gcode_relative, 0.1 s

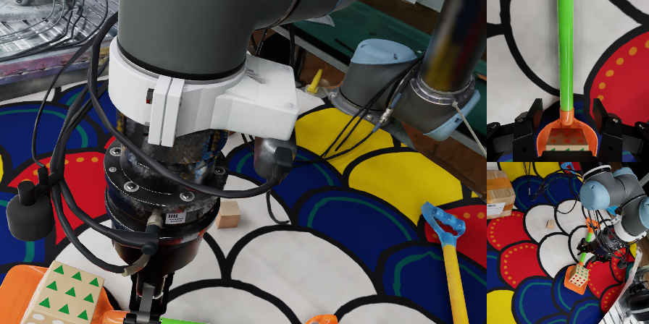R 673 121 55, 0 0 -100, 72 70 0, 65. Camera 831 293 455, -65 -44 -61, -68 71 21

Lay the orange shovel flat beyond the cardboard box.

G91 G1 X0.0 Y0.0 Z-4.7 A0.0 B-0.1 C0.0 S53.1
